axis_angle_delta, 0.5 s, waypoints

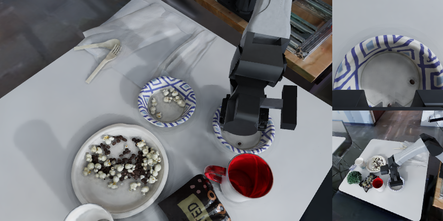R 361 243 15, -14 22 -97, 84 55 0, 21. Camera 648 329 578, -31 -34 -88, -74 67 0

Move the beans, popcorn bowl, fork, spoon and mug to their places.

position: 0.0 0.0 0.4; rotation: 0.43 -0.61 0.66 0.3; gripper: 0.0
